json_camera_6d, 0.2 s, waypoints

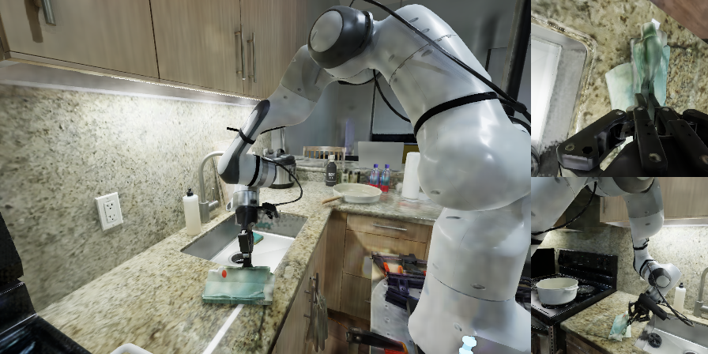R -55 262 684, 5 94 -32, -12 -32 -94, 9. Camera 488, -2 -97 -24
{"arm": {"position": [-0.055, 0.262, 0.684], "rotation": [0.992, -0.085, -0.096, -0.118, -0.317, -0.941], "gripper": 0.009}}

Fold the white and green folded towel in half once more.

{"arm": {"position": [-0.057, 0.261, 0.685], "rotation": [0.996, -0.067, -0.061, -0.081, -0.359, -0.930], "gripper": 0.000}}
